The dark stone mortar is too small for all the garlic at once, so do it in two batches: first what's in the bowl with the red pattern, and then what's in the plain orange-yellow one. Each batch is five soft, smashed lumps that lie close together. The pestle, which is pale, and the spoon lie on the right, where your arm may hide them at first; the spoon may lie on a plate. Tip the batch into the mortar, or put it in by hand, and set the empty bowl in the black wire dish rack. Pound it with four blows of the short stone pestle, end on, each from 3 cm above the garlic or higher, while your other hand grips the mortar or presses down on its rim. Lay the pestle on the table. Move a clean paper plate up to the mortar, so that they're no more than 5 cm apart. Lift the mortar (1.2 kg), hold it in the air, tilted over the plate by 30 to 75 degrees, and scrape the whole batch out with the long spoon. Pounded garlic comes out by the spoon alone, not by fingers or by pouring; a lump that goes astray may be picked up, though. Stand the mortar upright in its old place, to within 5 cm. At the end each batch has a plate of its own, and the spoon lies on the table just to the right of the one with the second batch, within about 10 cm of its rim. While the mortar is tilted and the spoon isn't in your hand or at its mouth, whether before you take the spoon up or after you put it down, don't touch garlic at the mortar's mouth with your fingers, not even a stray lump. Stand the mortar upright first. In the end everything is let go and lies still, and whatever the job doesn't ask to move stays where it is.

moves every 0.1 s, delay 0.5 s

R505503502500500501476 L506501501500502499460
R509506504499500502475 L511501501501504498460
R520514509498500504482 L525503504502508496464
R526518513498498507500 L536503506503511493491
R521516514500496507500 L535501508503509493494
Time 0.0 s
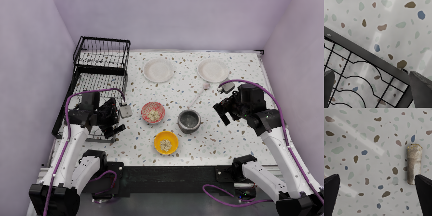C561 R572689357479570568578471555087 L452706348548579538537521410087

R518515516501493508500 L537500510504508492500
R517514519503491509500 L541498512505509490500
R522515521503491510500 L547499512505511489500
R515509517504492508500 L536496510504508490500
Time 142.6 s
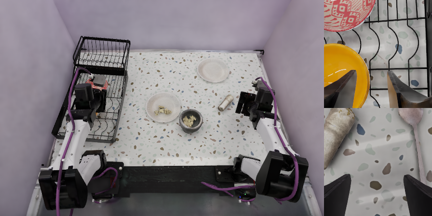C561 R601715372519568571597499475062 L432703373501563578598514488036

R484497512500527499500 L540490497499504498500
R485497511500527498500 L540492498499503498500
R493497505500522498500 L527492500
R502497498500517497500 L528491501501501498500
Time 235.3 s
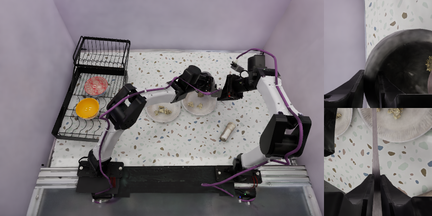C561 R567697374447578534584553509010 L558699407578535552497585448017

R494505457488499508492 L513469500509503489490
R493505457488499508492 L511469502509502489490
R492505459488499508492 L510469503509502489490
R489506461487498509492 L510469503509501489490
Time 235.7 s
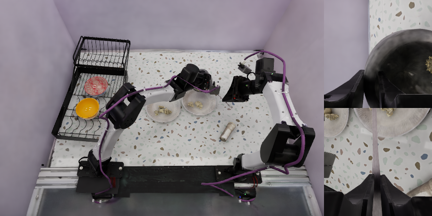C561 R571695371449577539585552508010 L556698410576535555499586448017

R487508462487497509492 L510469503509501489490
R486509464487497509492 L509469504509501489490
R486509464487497509492 L509469505509500489490
R485509465487497509492 L508469505509500489490
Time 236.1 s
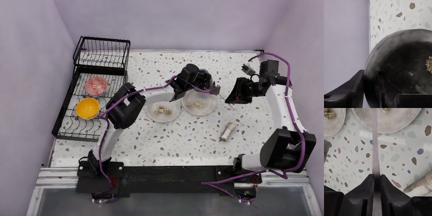C561 R574694369451577542586551506010 L556698410576534555499586449017

R485508465487497509492 L507469506509500489490
R487507468488497508492 L507469506509500489490
R490503475490498507492 L507469507509500489490
R493501482492499505492 L506469507509500489490
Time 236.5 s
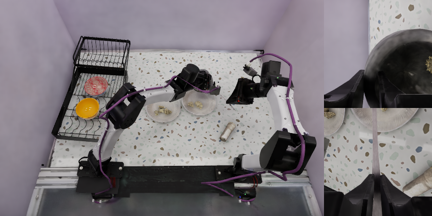C561 R575693368452577542586551506010 L556698409577534554499586448017

R495501487494499503492 L506469507509500489490
R497501492496500501492 L506469507509500489490
R499502495 L507469507509500489490
R500501499 L506469507509500489490
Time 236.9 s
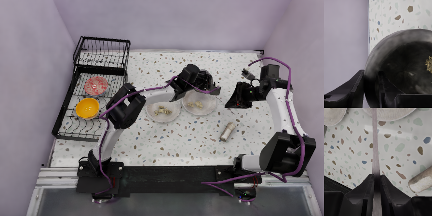C561 R573695363447576537583555505010 L557698409577534554498586448017

L507469507509500489490
L507469506509500489490
L507469506509500489490
L507469506509499489490
